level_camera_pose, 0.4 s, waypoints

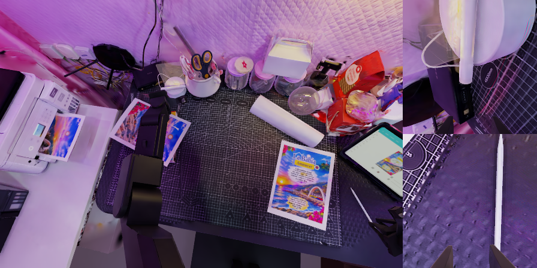R 518 755 -71, -16 90 40, 92 0 38, 25. L -230 737 424, -19 62 76, 9 79 -61, 27. Camera 828, -7 94 32, 100 8 0
R630689232484590540592500538025 L443684356481562576509579439027

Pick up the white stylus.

R633688234485590540594500534025
